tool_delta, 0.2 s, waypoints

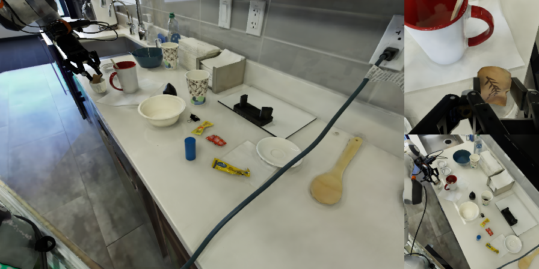R -428 322 757, 59 73 -34, -51 0 -86, 38. Camera 393, 0 64 77, 100 0 0

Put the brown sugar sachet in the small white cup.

R496499501500499499462
